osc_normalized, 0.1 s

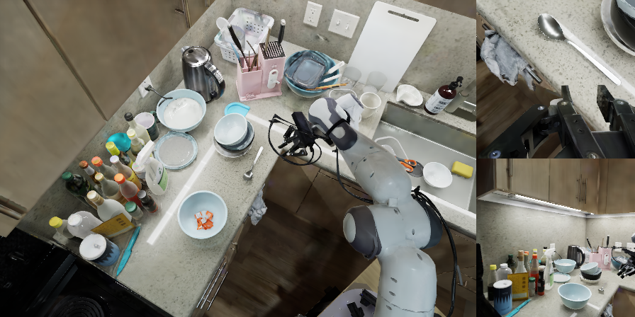R 661 -312 252, 30 59 -75, 93 -37 8, 33. Camera 317 216 1331, 36 -30 -89, -64 -77 0

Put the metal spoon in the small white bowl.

[0.044, 0.050, -0.036, 0.014, -0.011, 0.031, 0.05]
